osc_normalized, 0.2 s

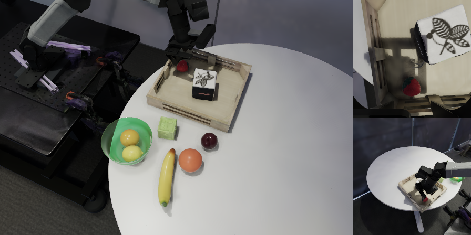R 436 243 79, 26 3 -97, -10 -99 -6, 73. Camera 708 -401 770, -21 48 -85, 92 40 0

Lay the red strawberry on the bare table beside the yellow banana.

[0.005, 0.008, -0.059, 0.000, 0.000, 0.000, -0.67]
